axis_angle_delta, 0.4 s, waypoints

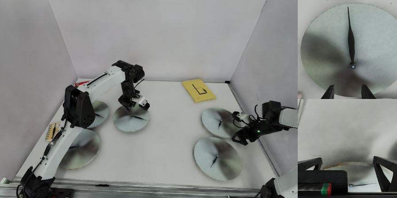R 314 -433 29, 33 23 -91, -58 81 0, 96. L 418 127 91, 3 -3 -100, -89 45 -4, 38. Camera -148 9 691, 73 3 -69, 5 -100 1

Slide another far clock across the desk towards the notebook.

right position: 0.2 0.8 -1.0; rotation: 0.07 0.80 0.60 0.7
left position: -2.2 3.4 1.5; rotation: 0.17 0.28 0.95 10.4; gripper: 1.9
